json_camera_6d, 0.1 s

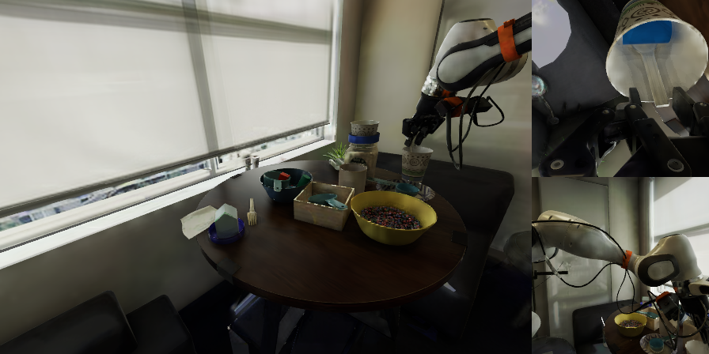R 510 -120 753, 2 76 65, -98 15 -14, 37. Camera 350, -8 -92 -38
{"arm": {"position": [0.510, -0.120, 0.753], "rotation": [0.202, 0.636, -0.745, -0.979, 0.146, -0.141], "gripper": 0.037}}

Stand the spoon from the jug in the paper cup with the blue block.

{"arm": {"position": [0.510, -0.139, 0.738], "rotation": [0.202, 0.636, -0.745, -0.979, 0.145, -0.141], "gripper": 0.036}}
